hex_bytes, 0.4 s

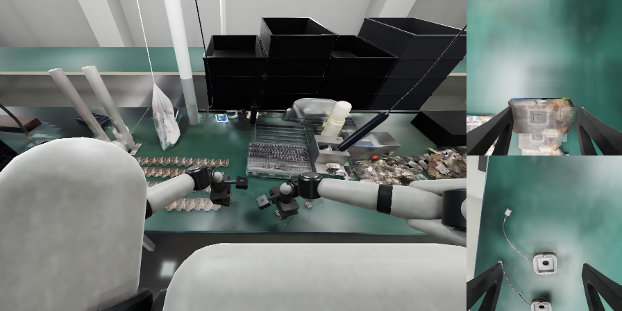R 180 654 330, -8 100 -6, -27 3 96, 69. L -25 633 369, 31 95 0, -4 1 -100, 54. Base. Camera 694, 0 72 69, 100 0 0

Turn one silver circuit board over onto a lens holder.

8498556BF8F3A5CA633999068047A17FAAF97EC839800800800
